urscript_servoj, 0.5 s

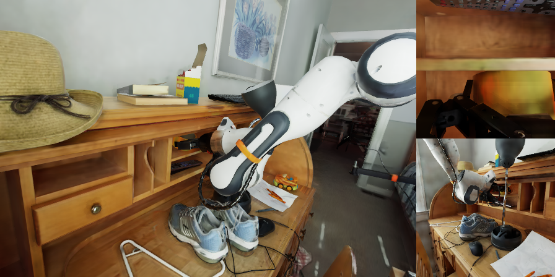R joints -17 47 11 -104 1 226 -9, 820 -123 436, 95 -13 -27, 14 99 0, 88. Camera 354 465 669, 50 -82 -27, -83 -54 11
servoj([-0.2980, 0.8211, 0.1929, -1.8091, 0.0097, 3.9377, -0.1614])
rq_move(2)

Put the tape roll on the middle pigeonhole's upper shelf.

servoj([-0.2946, 0.8314, 0.1939, -1.7943, 0.0235, 3.9408, -0.1677])
rq_move(117)
